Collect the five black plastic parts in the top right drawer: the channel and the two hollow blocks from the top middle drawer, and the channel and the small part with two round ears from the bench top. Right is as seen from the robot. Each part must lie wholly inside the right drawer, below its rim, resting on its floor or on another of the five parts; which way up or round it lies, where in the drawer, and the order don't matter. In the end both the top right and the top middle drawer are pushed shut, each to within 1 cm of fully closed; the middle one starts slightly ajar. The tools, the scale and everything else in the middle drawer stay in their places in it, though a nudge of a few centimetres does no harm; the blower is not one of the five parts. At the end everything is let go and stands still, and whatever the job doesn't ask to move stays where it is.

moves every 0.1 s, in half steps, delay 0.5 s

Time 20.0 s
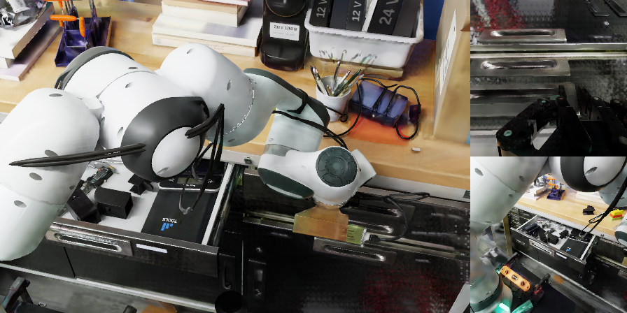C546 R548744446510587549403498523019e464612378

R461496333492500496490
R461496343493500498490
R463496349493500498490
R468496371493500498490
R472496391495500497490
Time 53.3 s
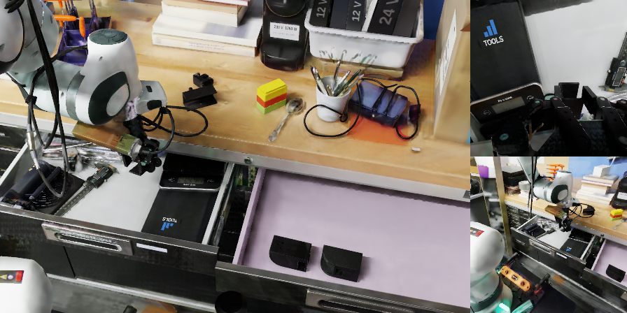C546 R443726463501600502409500542032e412585381

R665492452496486501490
R667496458497486503490
R670498461497486503490
R671500462495488504490
R673500464494488502490
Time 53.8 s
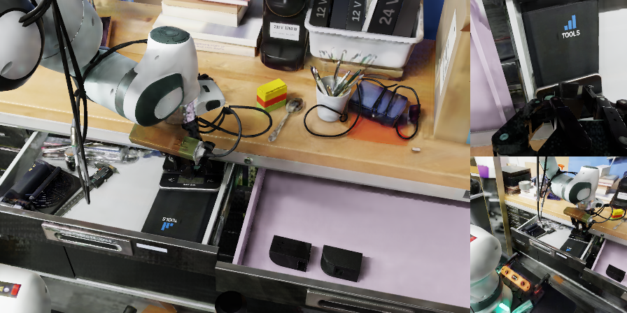C546 R474720452501600502407500537031e422582375

R655516471497488503490
R637532478497488503490
R593570490497492503490
R560598500495494504490
R528612508497496503490
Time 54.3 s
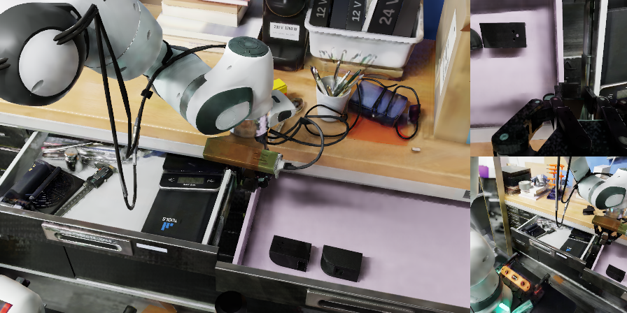C546 R508719442501600502404501529031e433587377

R513612515
R508594516
R509574514
R510544512
R509526511
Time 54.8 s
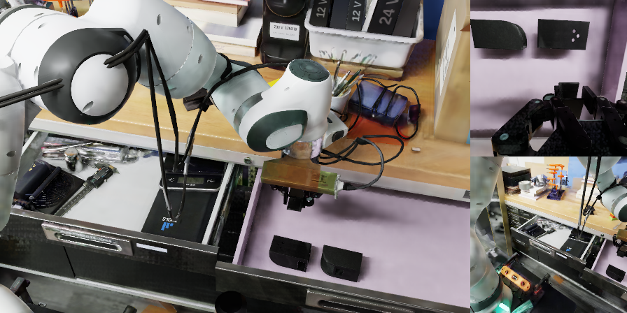C546 R529729436500600500403500524031e446597382

R508516509
R505510509
R504508507
R502506506
R502506506
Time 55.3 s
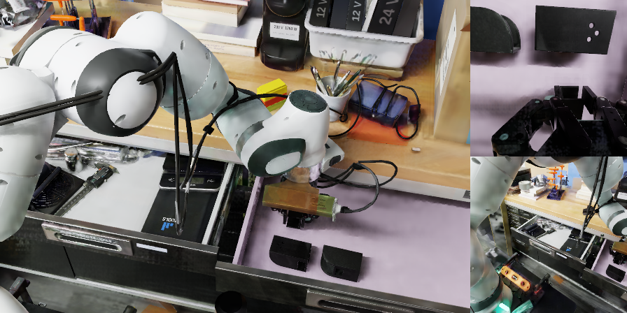C546 R530745437500600500403500523032e451607388

R501506504
R500506503500500500515
R501504502500500500515
R500502500500500500515
R500500500500500500509
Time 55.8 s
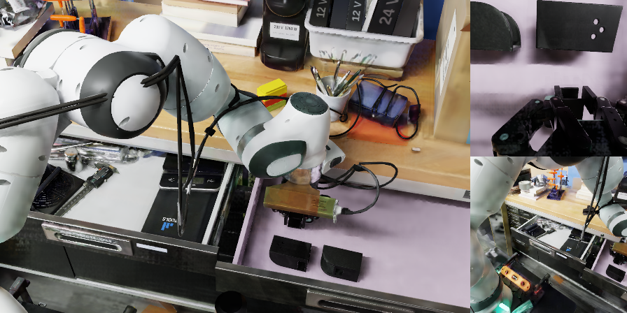C546 R531746437500600500403500523031e451609388

R503494500
R503490500
R502490499
R499492498
R496494498
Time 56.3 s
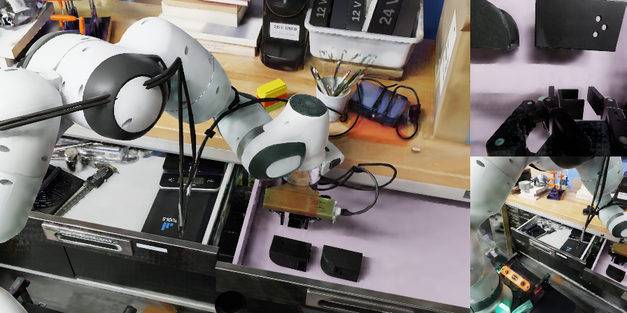C546 R530748438500600500403500523046e452610389

R496494498
R496494498
R496494498
R495494497
R495496497
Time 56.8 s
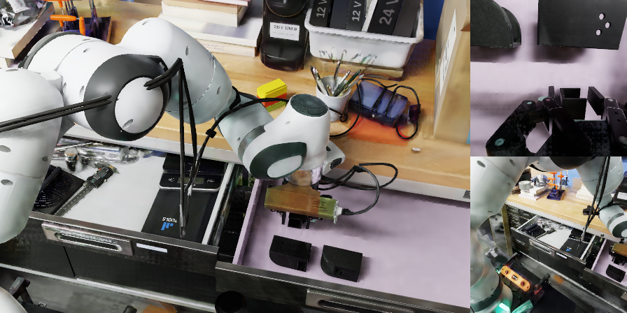C546 R531748438501600500403501523047e452610389

R495498497
R493498495
R493500495
R493500495
R493500495
R496500495
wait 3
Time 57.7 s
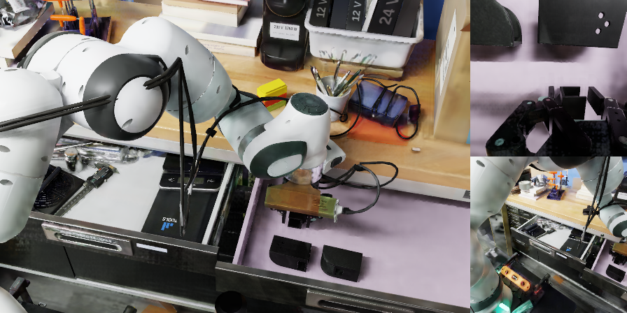C546 R531747438501600500403501523047e452610388

hold
hold
R500488500
R500476500
R500444500
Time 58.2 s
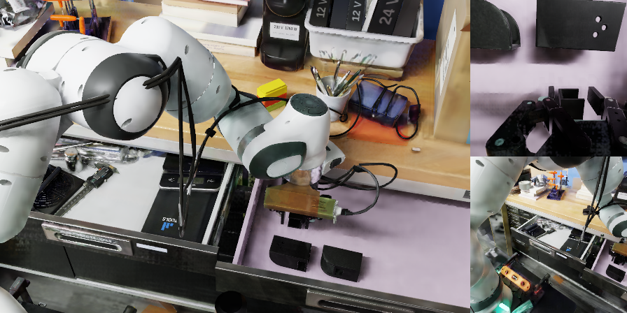C546 R531747438500600500403500523047e451608388

R502414499
R495388491
R488374482
R463394461496502495500
R443418443495504494500
R409456415495504494500
R385482395495504494500
R370496379496504493500
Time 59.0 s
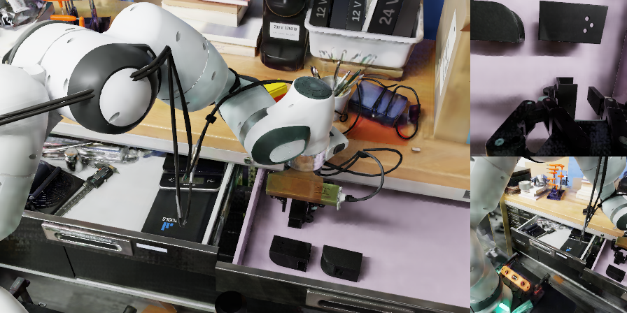C546 R531735439499600502403499522047e449603385

R359498373498504491500
R356494373500502490500
R356488373502502490500
R361490384505504491500
R366494398508504491500
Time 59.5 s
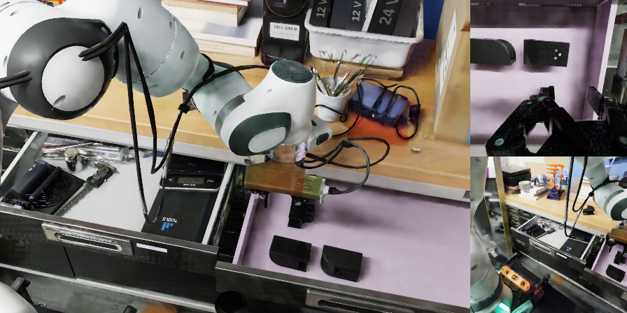C546 R515724425500600499402500522047e438587373

R380516430510504490500
R396536462512504490500
R422554500514504489500
R448566525511504485500
R481556547511504485500
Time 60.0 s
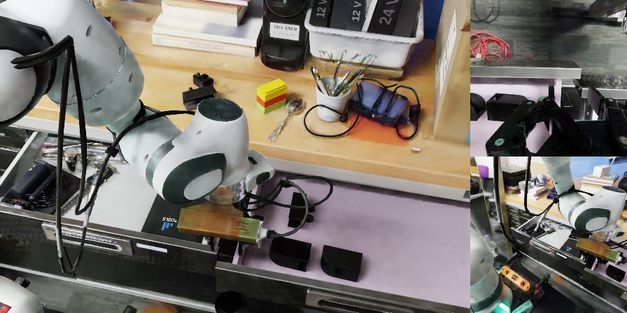C546 R491726403502600495402503521047e429576359

R507548556510502484500
R529532554509502485500
R540520552510504487500
R546510553508504488500
R545506554508506491500
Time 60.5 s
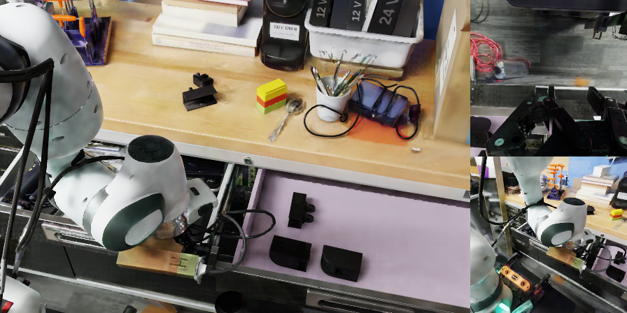C546 R470734397506600501403505522047e425573354

R542506554508506494500
R539506556508506494500
R541508565511506494500
R541508575512504493500
R545510595515504493500
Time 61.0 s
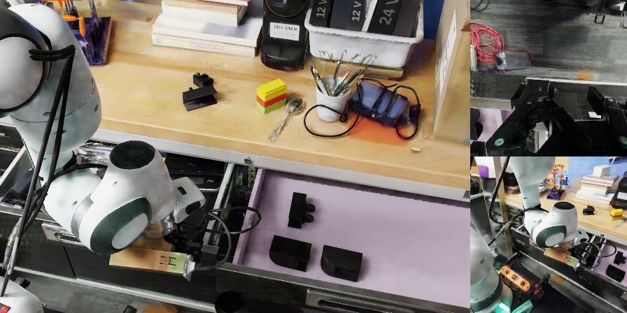C546 R469738403511599506403510521047e427577363

R549510613516504492500
R557508645521504491500
R562508667524502488500
R565508677527502488500
R565508680527502488500
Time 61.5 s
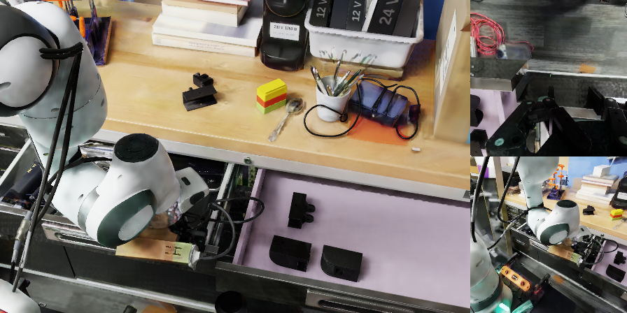C546 R471738411513599509403510521047e428579366

R562512669525502490500
R559516656524504491500
R552520639521504493500
R549522625519504495500
R544520614517504496500
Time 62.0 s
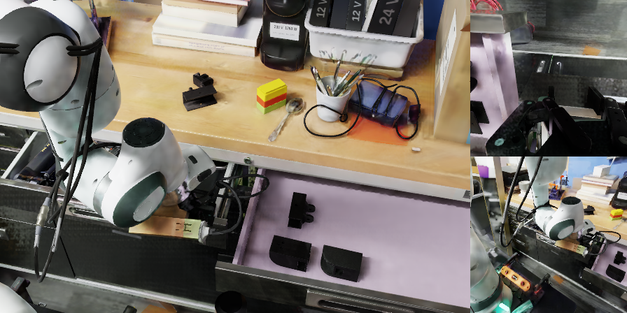C546 R475737430516597519403512521047e432583372

R542520605517504496500
R538518593516504497500
R536518584513504500500
R531518573510504500500
R529516564508504501500
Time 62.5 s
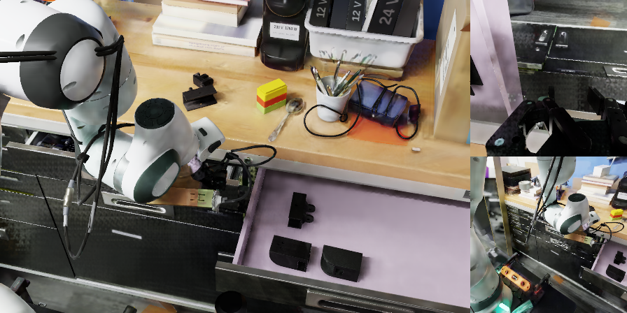C546 R482736455520593531403514520047e435590380

R524518551506504501500
R519518542504504502500
R517518533503504503500
R514516527
R513516523
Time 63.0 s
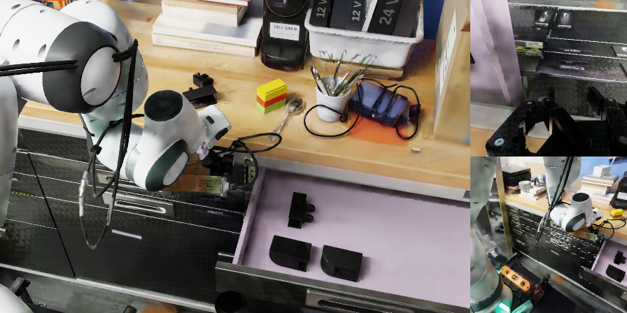C546 R485736465521591535403514521047e438595384

R514514520
R512516518
R512516518
R511514517
R509512511
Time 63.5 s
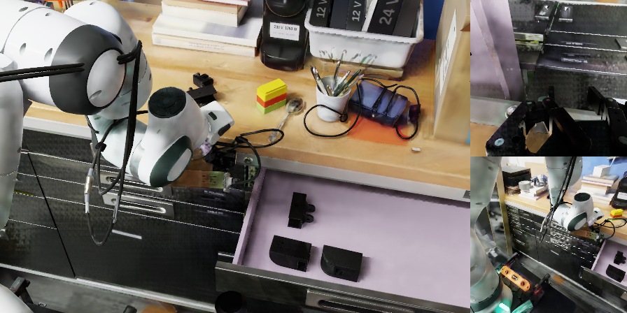C546 R486737469521591537403514521047e439596386

R505506506
hold
R498496501
R497494503
R497494503
